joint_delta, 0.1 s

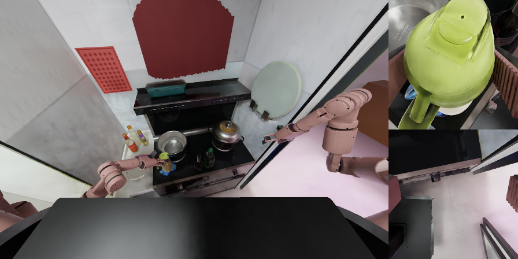R joints -72 54 120 -129 56 136 23, 436 -438 397, 30 0 -95, 4 -100 1, 81. L joints -69 -102 132 -132 21 70 -3, 421 197 262, 55 -42 -72, -61 -79 -1, 59. Torso joints 352. Base. Camera 59 -1 904, 69 0 -72, 0 -100 0

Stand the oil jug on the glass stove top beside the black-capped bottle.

L486499496532478476519459 B500500500
